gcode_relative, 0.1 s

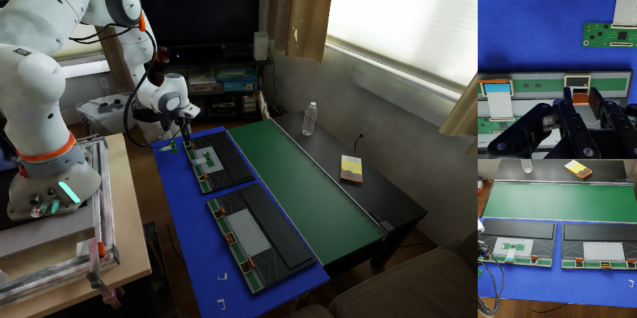R 402 393 93, 1 3 -100, 4 100 3, 27. Camera 236 -642 856, 30 69 -66, 92 -40 0

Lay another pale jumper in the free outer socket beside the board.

G91 G1 X-0.2 Y1.0 Z-4.6 A0.0 B0.0 C0.3 S0.0
